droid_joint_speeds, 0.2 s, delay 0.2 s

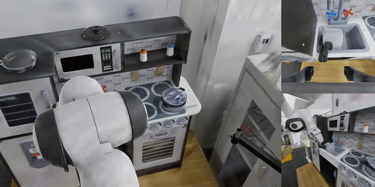R joints -4 14 1 -141 23 177 30, 548 -61 104, 39 0 -92, -18 -98 -7, 63. Camera -194 58 991, 65 -32 -69, -42 -91 2

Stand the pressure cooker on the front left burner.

[0.06, 0.08, -0.01, 0.05, 0.00, 0.04, 0.04, 0.17]
